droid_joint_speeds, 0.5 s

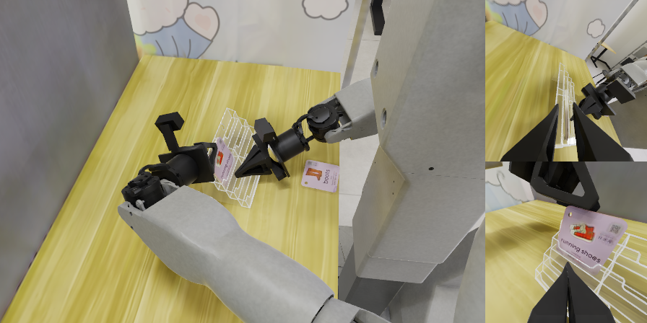R joints 33 -12 20 113 4 -8 6, 364 -20 46, 81 48 -34, 51 -86 0, 0. L joints 15 30 -37 -93 18 30 75, 427 -14 121, -30 -88 -37, -89 12 45, 23. Camera 290 517 740, 8 -63 -77, -99 -12 0

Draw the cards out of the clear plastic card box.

[0.00, 0.00, 0.00, 0.00, 0.00, 0.00, 0.00, 1.00, -0.01, 0.00, 0.00, 0.01, 0.00, -0.02, -0.01, 0.74]
